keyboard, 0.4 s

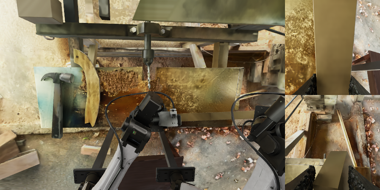R 460 494 -174, 68 73 -1, 0 -1 -100, 40. L 122 594 -215, 70 67 -24, 3 -36 -93, 34. Camera 708, 3 98 -19, 100 -3 0

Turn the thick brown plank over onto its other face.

R> d1 f6 w17 k2 L> d1 f3 w10 k5 x14
